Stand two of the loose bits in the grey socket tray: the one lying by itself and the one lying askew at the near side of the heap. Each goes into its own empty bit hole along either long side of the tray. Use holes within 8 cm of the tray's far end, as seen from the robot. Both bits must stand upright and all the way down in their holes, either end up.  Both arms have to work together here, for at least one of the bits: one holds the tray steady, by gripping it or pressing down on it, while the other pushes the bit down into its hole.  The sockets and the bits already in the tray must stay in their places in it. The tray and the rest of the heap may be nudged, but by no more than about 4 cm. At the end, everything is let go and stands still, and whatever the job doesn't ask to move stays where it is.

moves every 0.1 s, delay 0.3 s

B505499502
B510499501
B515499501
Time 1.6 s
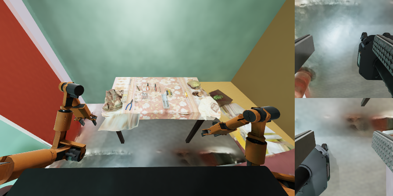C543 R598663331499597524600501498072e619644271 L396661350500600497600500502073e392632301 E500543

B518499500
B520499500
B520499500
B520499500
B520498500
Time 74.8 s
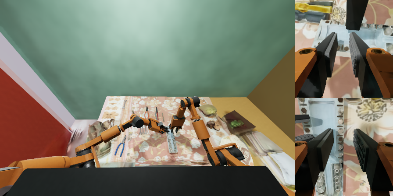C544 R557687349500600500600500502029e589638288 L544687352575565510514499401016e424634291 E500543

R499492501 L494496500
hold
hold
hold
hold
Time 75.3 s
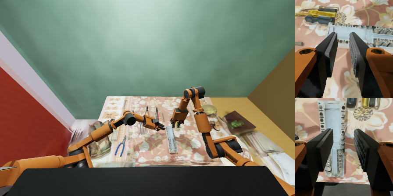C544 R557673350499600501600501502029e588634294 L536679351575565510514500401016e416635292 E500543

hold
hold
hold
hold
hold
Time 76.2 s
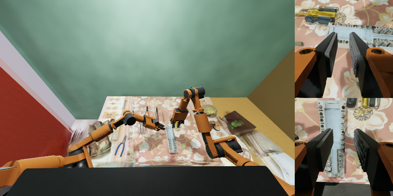C544 R557673350499600501600501502029e588634294 L536679351575565510514500401016e416635292 E500543

done
